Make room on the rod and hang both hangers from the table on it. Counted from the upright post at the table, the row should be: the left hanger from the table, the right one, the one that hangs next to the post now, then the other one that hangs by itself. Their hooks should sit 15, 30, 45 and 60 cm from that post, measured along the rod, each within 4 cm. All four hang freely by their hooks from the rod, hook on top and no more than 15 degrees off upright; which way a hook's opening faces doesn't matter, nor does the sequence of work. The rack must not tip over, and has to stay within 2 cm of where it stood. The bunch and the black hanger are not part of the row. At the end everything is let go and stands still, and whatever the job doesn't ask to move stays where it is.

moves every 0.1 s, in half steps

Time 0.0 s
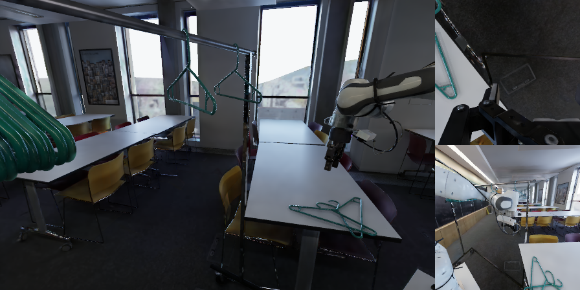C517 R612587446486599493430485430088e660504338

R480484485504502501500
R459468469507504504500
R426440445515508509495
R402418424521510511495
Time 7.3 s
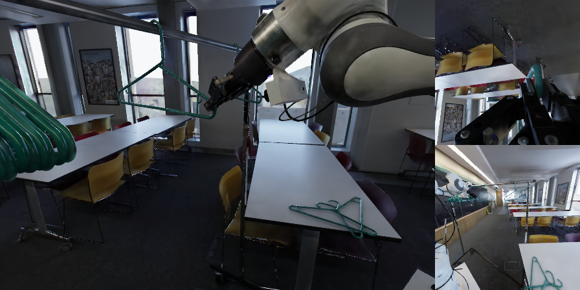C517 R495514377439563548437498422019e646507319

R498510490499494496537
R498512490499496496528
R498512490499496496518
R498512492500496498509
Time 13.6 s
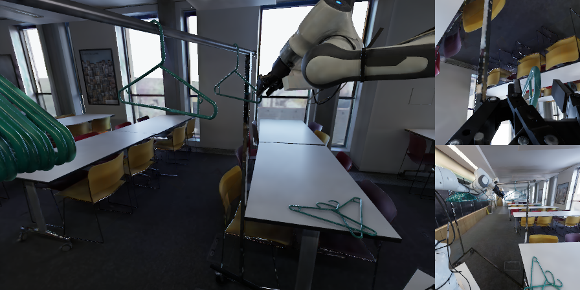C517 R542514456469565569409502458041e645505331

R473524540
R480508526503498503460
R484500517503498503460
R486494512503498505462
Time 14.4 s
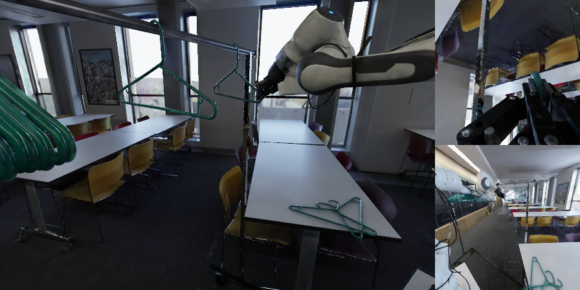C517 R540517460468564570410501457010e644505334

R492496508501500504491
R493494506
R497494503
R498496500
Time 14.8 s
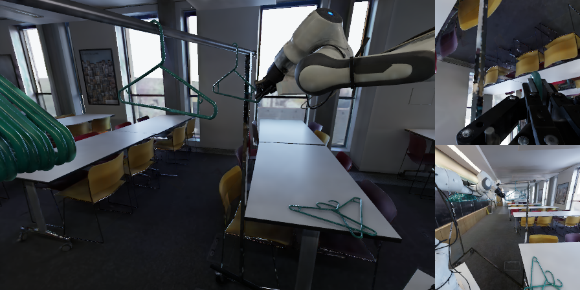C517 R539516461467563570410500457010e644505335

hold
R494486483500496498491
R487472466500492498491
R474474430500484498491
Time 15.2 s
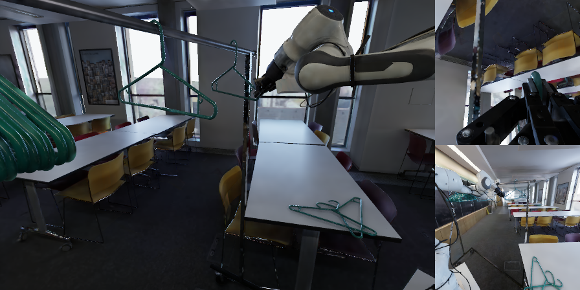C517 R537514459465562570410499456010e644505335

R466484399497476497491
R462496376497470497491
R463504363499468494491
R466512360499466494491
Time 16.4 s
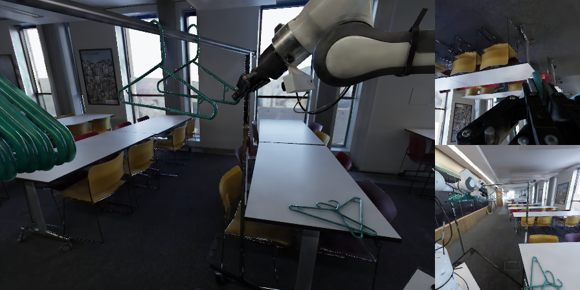C517 R512512410441564550435500424010e651505323

R506532474502490500491
R511524487502494500540
R516518490500494500540
R516510490500494500540
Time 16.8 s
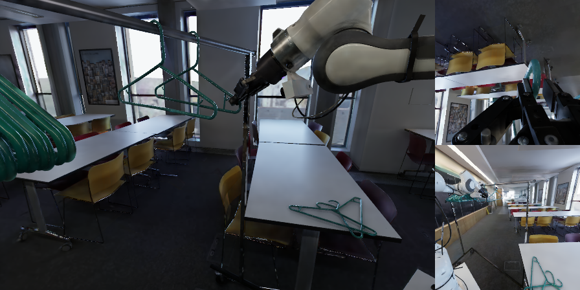C517 R511515409440563549437500422025e651505323

R518510489500496500531
R518510489500496498521
R518512489500496498511
R516510492
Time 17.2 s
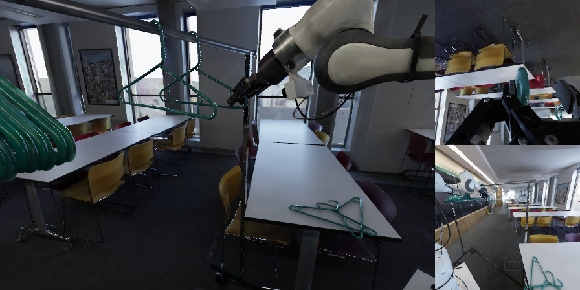C517 R512515408440564548438500422051e652506322

R513506495
R508504498
hold
hold
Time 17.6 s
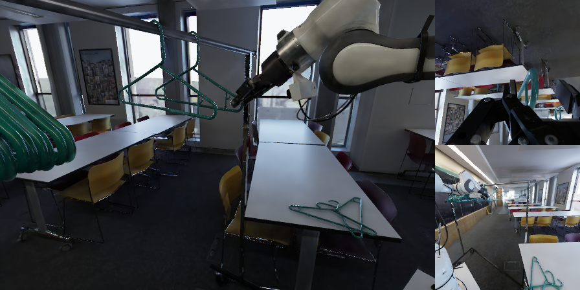C517 R514516407440564548438500421051e654506321

R496500501
R496498501
R496498501
R496498501
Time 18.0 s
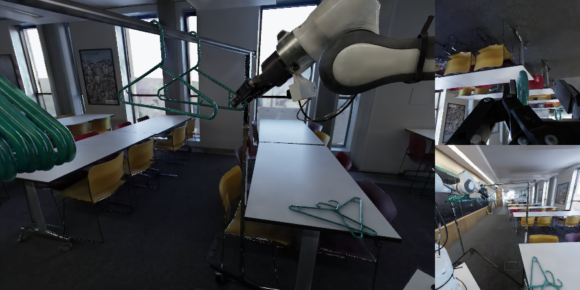C517 R514516407440564548438500421051e654506321

R496498501
R496498501
R496498501
R496498501
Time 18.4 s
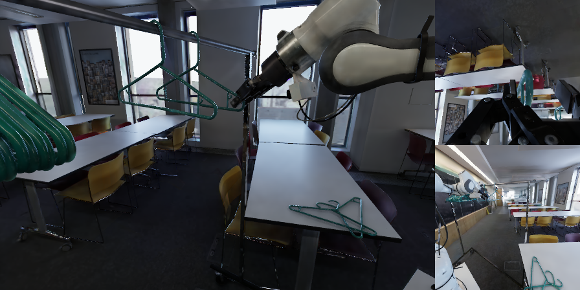C517 R514516407440564548438500421051e654506321

R496498501
R496498501
R496498501
R496498501
R496498501
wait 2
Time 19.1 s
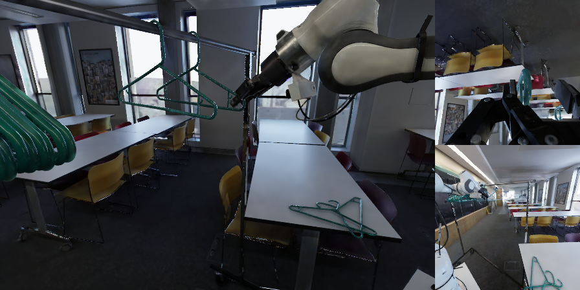C517 R514516408439564548438500421051e653506321

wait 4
R522496482
R545492466
R588492442
R631496423
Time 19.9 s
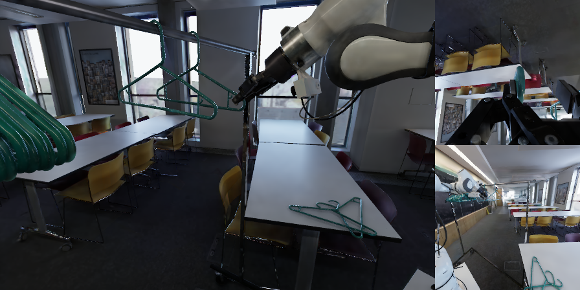C517 R517514404438563546439499420051e657507318

R662534448499502494500
R678572477498502492500
R672612520496504491500
R660636546493502489500
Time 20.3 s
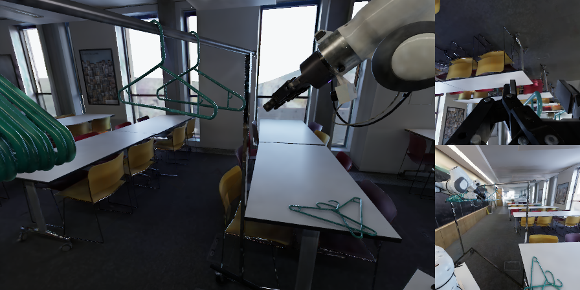C517 R538520402441566546439500421051e672512309

R647646557493502489500
R636644562494500491500
R629638560494500491500
R626634559494498493500
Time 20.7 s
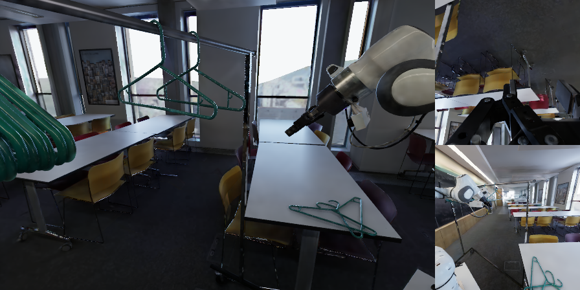C517 R558541414446572543438501421051e680515307

R625630555494498493500
R623630555495498495500
R621630554495498495500
R621630554495498495500
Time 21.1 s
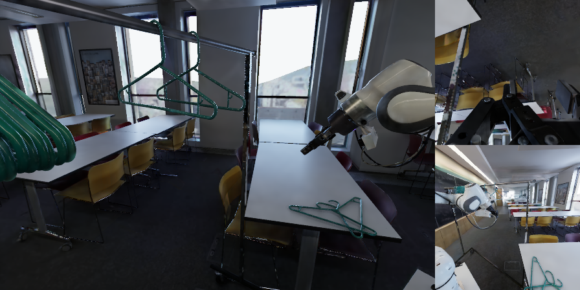C517 R576560425449576539439500421051e684517307

R622628556496498493500
R622626558496498493500
R621626562498500492500
R620630566498500490500
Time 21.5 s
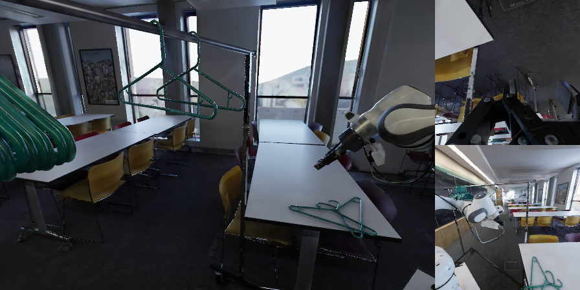C517 R594578434450579536440498420051e687517310

R620632566499500490500
R619634569499500490500
R619634569499500490495
R617632569498498490495
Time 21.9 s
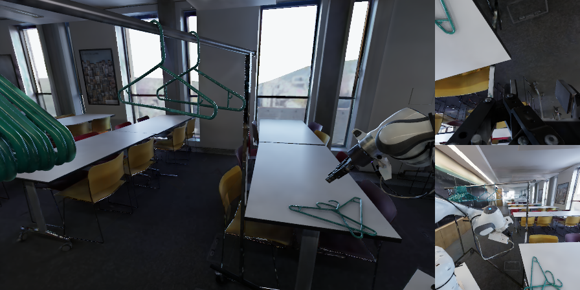C517 R613597445453581535439499421048e686514319

R612632568498498492495
R607630572498498492500
R606626574497498495500
R607624578496498493500
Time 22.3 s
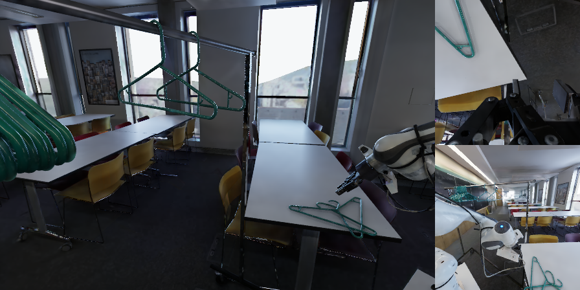C517 R630616455454582534440499420045e687512334

R607624580498498492500
R605618579498498490500
R573584560498498492500
R570580556498498492494
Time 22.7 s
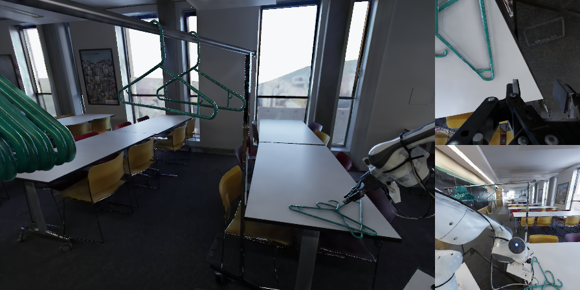C517 R645632464456584532440499420045e687512350

R575584559499500494494
R576590557499500496494
R571588550
R550574541
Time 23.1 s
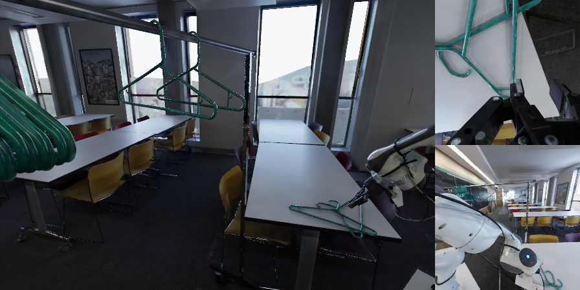C517 R658643473461586532439502421037e688516363

R533564533
R512546522500496506500
R497530513500496506500
R489520507
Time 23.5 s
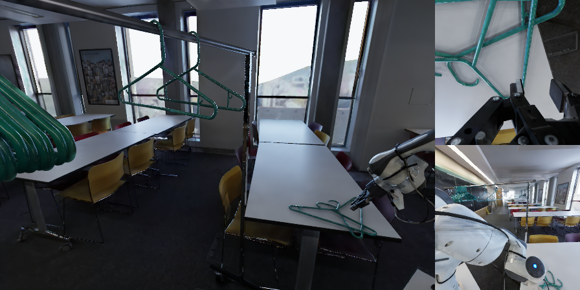C517 R664649477460586532439501421037e693521368

R488514501
R487514497
R489516497
R489514497
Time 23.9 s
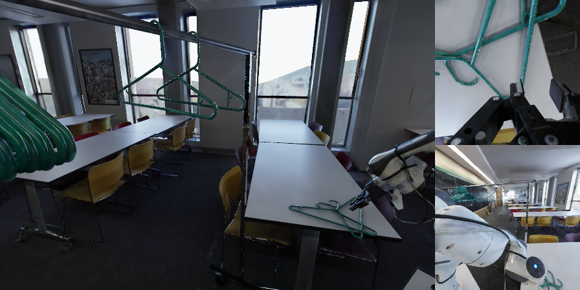C517 R663650477460586531440501420037e694522369

R493510498
R496506501
hold
hold
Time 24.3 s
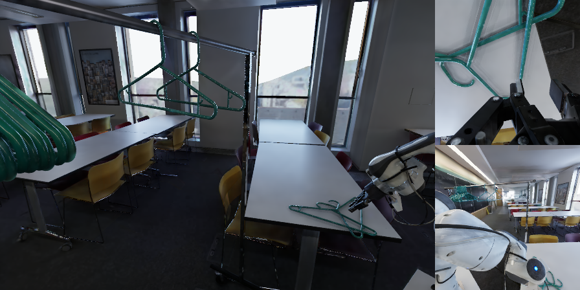C517 R662651477458585531441500419037e696523369

hold
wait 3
R487522507
R473548517
R464560522
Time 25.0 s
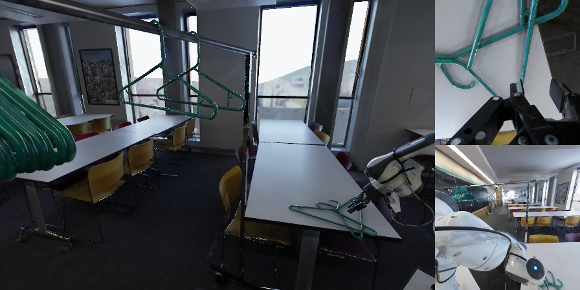C517 R661654478459586531441500420037e696525372

R456572528
R458576531
R467570531
R479566524
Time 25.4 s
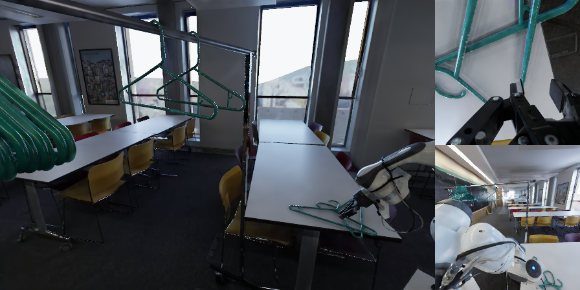C517 R654665481459586530441500419037e696532382

R488558519
R496550516
R499536513
R501530512
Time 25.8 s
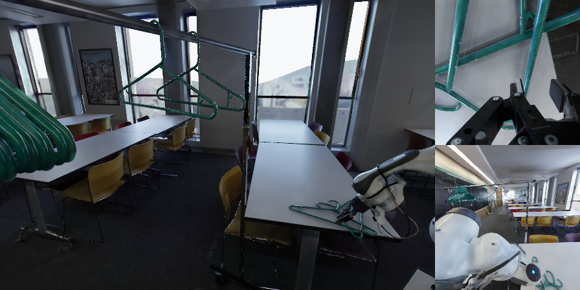C517 R653673482459586530441499420037e698537387

R502524510
R504520509
R504520507
R504520507
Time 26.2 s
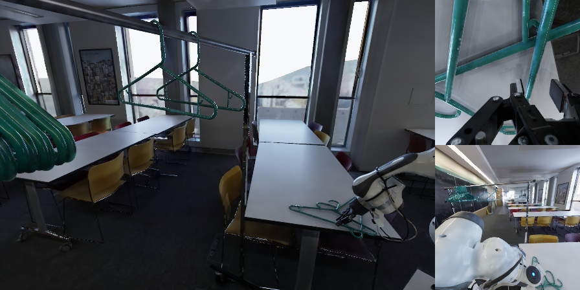C517 R653676482458586530440499420037e699540388

R502520508
R501518506
R501512506
R504506507
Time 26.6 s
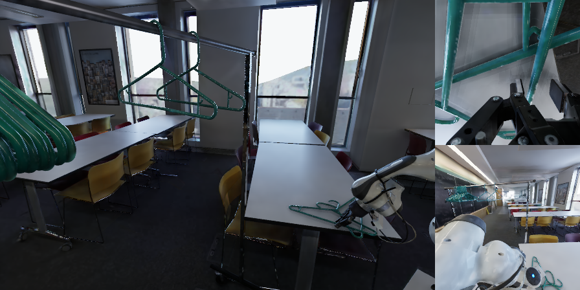C517 R652679482458586530440499420037e699542390

R506502507
R506498507
R505498505
R503498505
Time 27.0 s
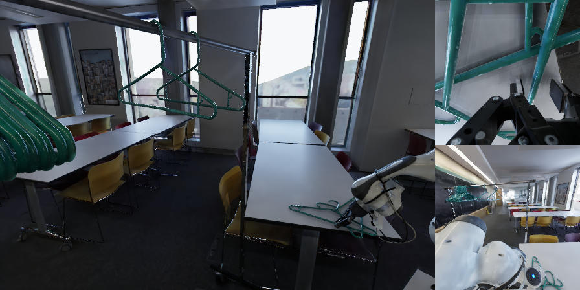C517 R653679482458586530440499420037e699543390

R503500503
hold
hold
hold
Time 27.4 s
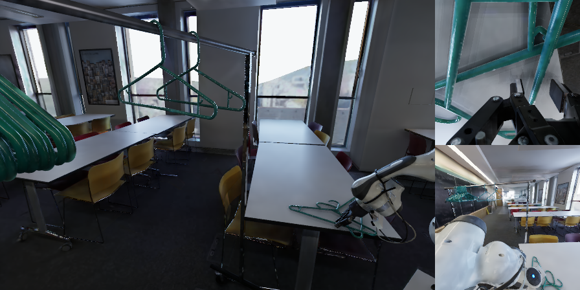C517 R653679483459586531440500420037e699543390

hold
hold
hold
hold
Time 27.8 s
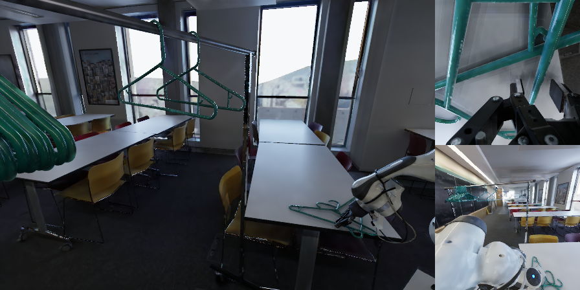C517 R653679483459586531440500420037e700543390

R500498500500502500463
R500498500500502500463
R500498498500502500467
R500500498500502500477
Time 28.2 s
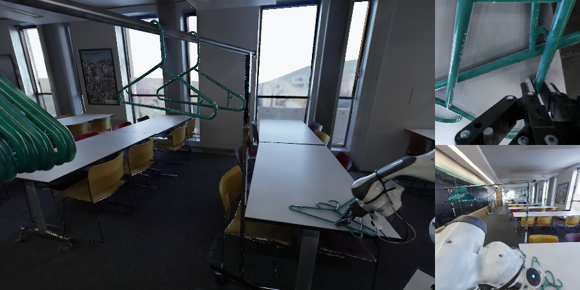C517 R653679483459586531440500420011e700543390

R500500498500502500487
R500500498498500500492
R499500496498500500492
R499500496498500500492
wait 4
R499474496
R499448496
R510408489
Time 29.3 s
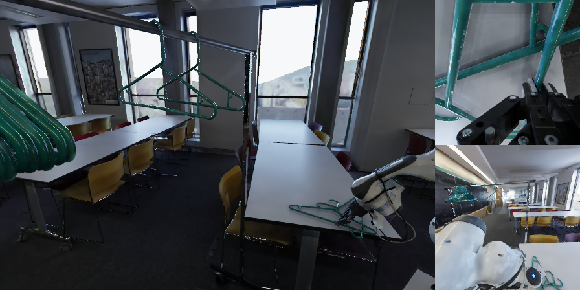C517 R653678483458586531440500420009e700542390

R520372481
R530362472
R536370462
R529398460497502495492
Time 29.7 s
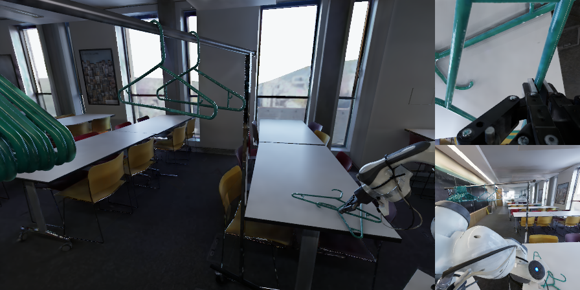C517 R656659483457584532440500420009e699531379

R521424462497502495492
R509454469497500495492
R502476477
R500488484
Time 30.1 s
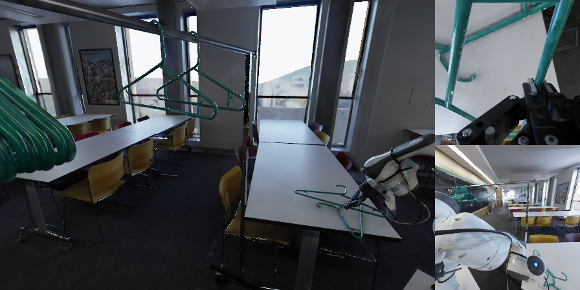C517 R658652480458585532440501420009e696525372

R499490488
R500490492
R500490494
R500490494
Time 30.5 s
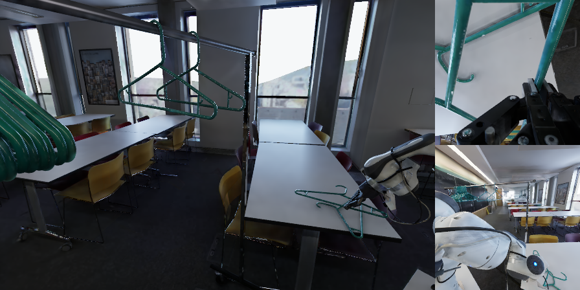C517 R658652480459585531440500420009e696525372

R501494496
R501496496
hold
hold
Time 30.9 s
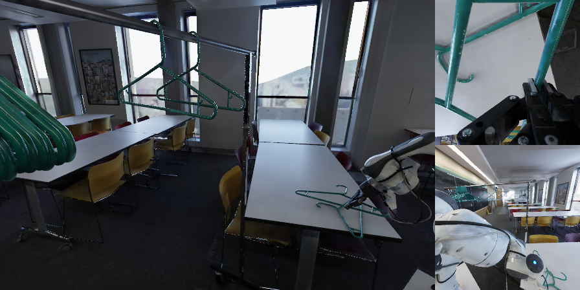C517 R658651479459586531440500420009e695524371

hold
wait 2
R481478505506500499492
R462456506511498495492
R434422509520498489492
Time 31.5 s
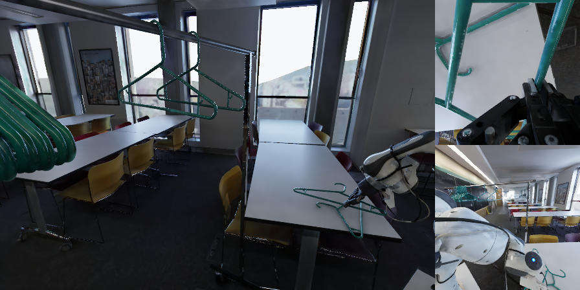C517 R654647480459585533441502419009e693522369

R418398509524498481492
R406384503525496475492
R407378499521496470492
R411380500520496466492
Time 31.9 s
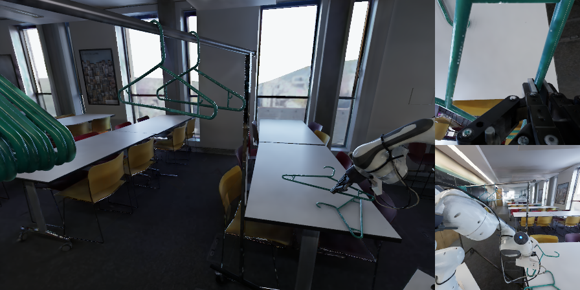C517 R637627482463583542445517418009e682514363

R424390503518498465492
R453426504513500470492
R458434507514498474492
R473450507512498481492
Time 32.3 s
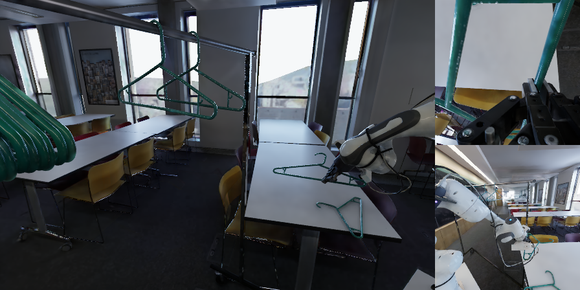C517 R625615481474584547450530419009e665507355

R453418512514496482492
R432388515520492482492
R412360520526490481492
R401344523530488482492
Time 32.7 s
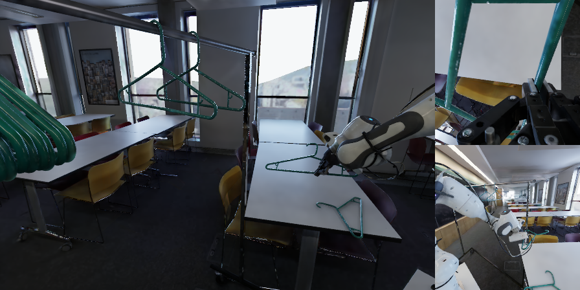C517 R614604482482583553457541420009e660505350

R399334524535488483492
R401328523539488484492
R402326521542488485492
R404326520547490488492
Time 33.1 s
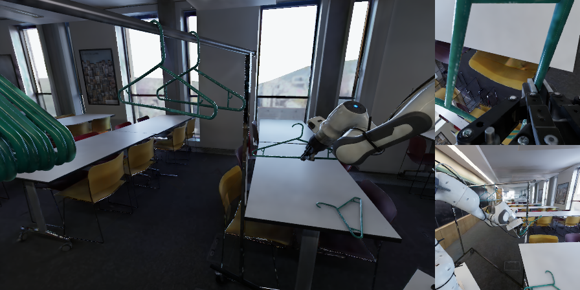C517 R597585484484574565467558426009e656504345

R404326520549490490492
R402324521553490491492
R400322521556490492492
R401320523560490493492
